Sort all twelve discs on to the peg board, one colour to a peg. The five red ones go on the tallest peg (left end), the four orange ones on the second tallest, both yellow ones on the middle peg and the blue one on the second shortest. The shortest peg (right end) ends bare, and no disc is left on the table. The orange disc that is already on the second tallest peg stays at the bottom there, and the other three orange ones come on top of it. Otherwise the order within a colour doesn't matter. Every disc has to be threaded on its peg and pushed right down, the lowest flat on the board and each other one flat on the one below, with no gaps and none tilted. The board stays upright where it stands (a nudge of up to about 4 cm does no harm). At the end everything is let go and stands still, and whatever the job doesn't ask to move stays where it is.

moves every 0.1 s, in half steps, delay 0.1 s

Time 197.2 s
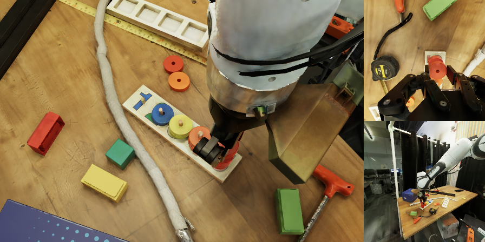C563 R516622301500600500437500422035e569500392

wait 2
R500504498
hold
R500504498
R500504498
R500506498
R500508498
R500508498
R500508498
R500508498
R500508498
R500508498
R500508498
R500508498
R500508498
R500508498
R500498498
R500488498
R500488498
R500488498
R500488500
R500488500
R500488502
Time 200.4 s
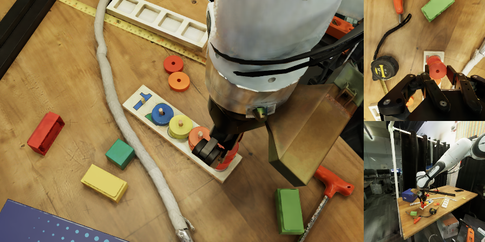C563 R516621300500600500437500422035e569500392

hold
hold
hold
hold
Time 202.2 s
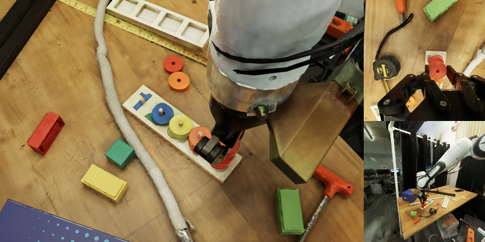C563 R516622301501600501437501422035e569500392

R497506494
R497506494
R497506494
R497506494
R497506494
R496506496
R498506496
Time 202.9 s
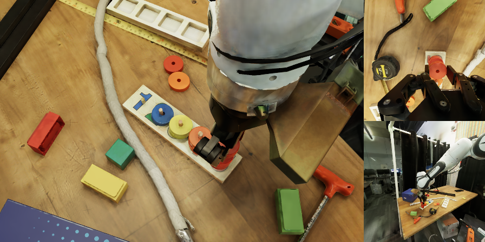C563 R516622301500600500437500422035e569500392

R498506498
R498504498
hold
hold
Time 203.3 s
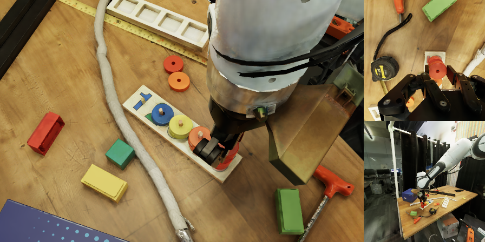C563 R516622300500600500437500422035e569500391

hold
R498504498
R498504498
R498504498
R498504498
R498506498
R498506498
R498508498
R498508498
R498508498
R498508500
R500508500
R500508500
R500508500
R500508500
R500508500
R500508500
R498498498
R498488498
R498488498
R498488500
R498488500
R500488502
R500488502
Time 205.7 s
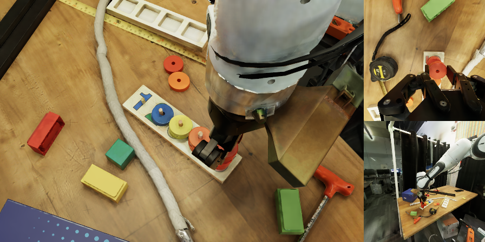C563 R516622300500600500437500422035e569500391

R502492504
R501492506
R503494508
R503494506
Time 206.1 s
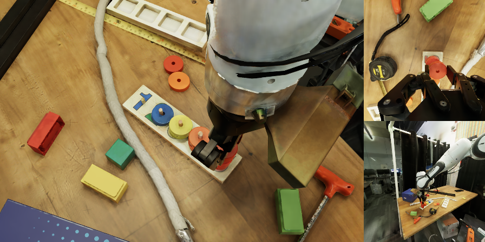C563 R516622299500600500437500422035e569500391

R501496506
R502496504
R502496504
R500496504
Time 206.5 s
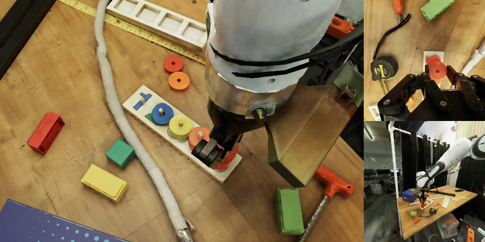C563 R516621300500600500437500422035e569500391

R500498504
hold
hold
hold
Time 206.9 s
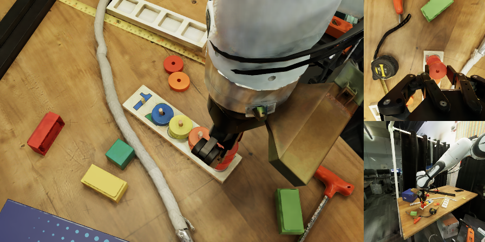C563 R516621300500600500437500422035e569500392

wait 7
R498504500
R498508502
R496508500
R496508498
R496506496
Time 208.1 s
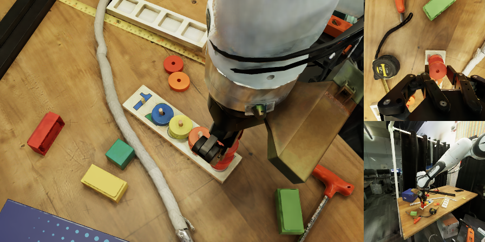C563 R516621301500600501437501422035e569500392

R496506496
R496506496
R497506494
R497506494
R497506494
R496508496
R496506496
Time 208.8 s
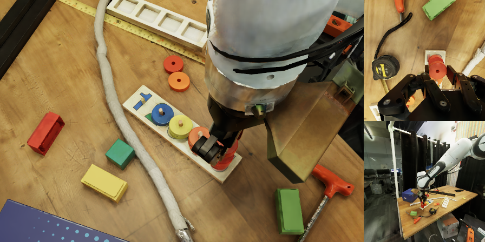C563 R516622301500600500437500422035e569500392

R496506498
R498506498
R498504498
R498504498
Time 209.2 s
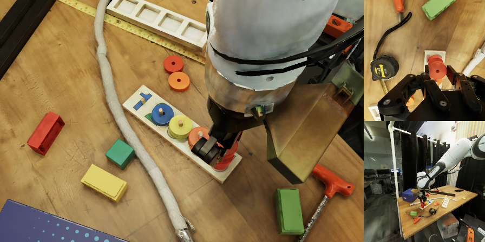C563 R516623301500600500437500422035e569500391

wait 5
R498500498
R498502498
hold
R500504498
R500506498
R500504500
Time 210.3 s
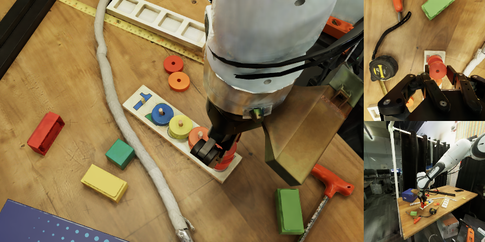C563 R515623301500600500437500422035e569500391

hold
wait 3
R502510502
R504520504
R502526502
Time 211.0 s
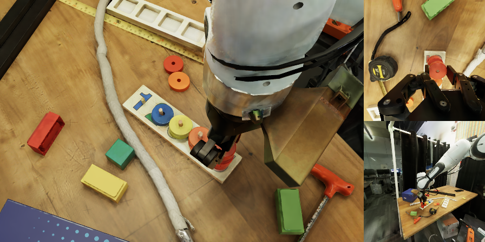C563 R515624300500600500437500422035e568501390

R502526502
R504520504
R504510504
R504504504
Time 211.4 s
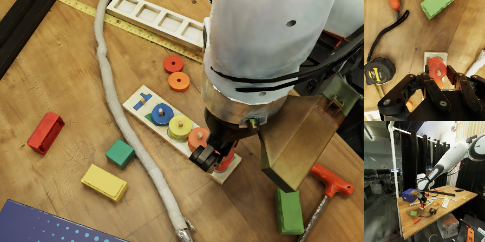C563 R515627300500600500437500422035e568502389

R504502504
R504502504
R504502504
R504502504
R504502504
R504500504500500500530
R504500504500500500530
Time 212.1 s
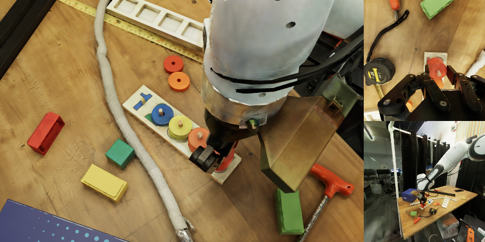C563 R515627300500600500437500422036e568502389

R504488504500500500529
R502474502500500500520
R499452508500504500511
R497434516500508500500
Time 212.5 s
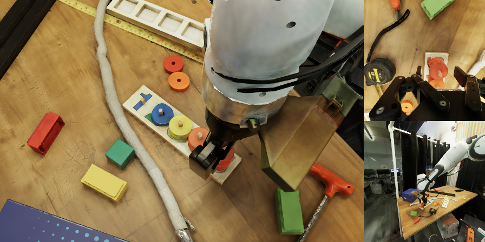C563 R515627300500600500437500422065e568501390

R484440547500526498500
R475454578502544498500
R462470617502566496500
R456482643502582496500
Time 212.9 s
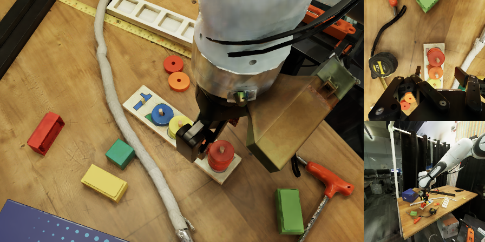C563 R510621307499600499426498433065e569498395

R455484653502590496500
R455484653500594496500
R465484629498584498500
R473484606498572500500
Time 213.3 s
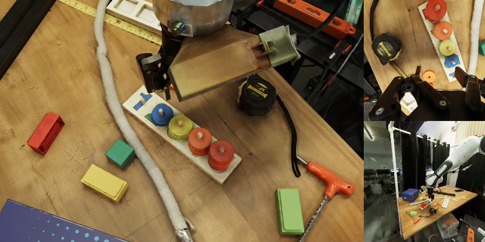C563 R500621330500600501405501470065e570495404

R488490565498550500500
R499496536498532500500
R505514512498518500500
R504530502498512502500
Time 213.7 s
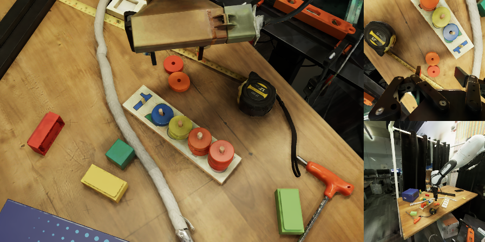C563 R498622339501600501401501488065e571494408

R502532498498510500500
R500532496500508500500
R499520494500508500500
R497510492498508500500
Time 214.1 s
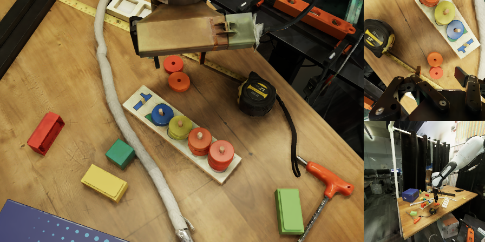C563 R499627340500600501401500488065e570494407

R497502490498508500500
R497498492498508500500
R499496492498508500500
R499496492498508500500
